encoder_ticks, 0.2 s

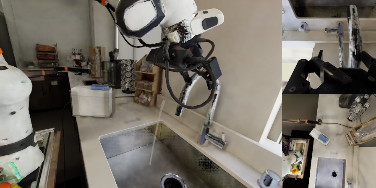R joints 32 -16 -57 -129 8 154 -35, 572 -256 330, 59 1 -81, -2 100 0, 88. Camera 207 -533 422, 45 84 -31, 89 -46 6
2416,1869,1394,578,2134,3796,1645,88

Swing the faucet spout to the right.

2658,1934,1113,707,2302,3672,1391,88
